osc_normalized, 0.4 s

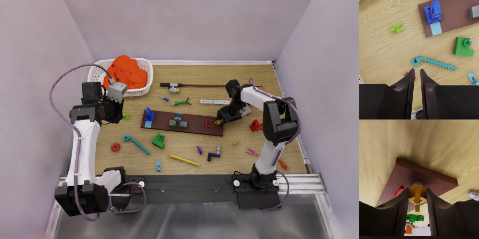R 307 -173 36, -2 13 -99, -93 -36 -3, 27. L 250 293 211, 59 -26 -77, -40 -92 0, 10. Camera -183 49 938, 49 -1 -87, -1 -100 1

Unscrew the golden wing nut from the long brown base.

[0.010, 0.007, 0.004, -0.006, 0.002, 0.461, 1.00, 0.000, 0.000, 0.000, 0.000, 0.000, 0.000, 0.76]
